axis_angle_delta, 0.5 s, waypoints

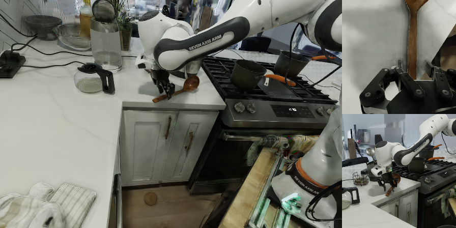R 629 106 20, -6 -34 -94, -99 13 2, 50. Camera 222 624 444, 44 -64 -63, -74 -66 16

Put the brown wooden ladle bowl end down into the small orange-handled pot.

position: -0.3 0.0 -0.3; rotation: -0.01 -0.86 -0.52 1.6; gripper: 5.0
